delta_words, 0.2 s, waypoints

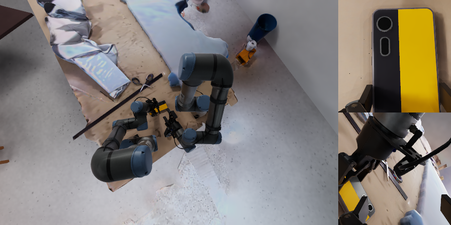R -25 988 148, -53 32 79, 27 -81 51, 87. L -117 1153 207, 31 94 13, 39 0 -92, 78. Camera 1163, 0 99 15, 100 0 0

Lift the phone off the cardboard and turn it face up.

R right 0 open 1 L up 12 away 1 tipnear 1 close 40
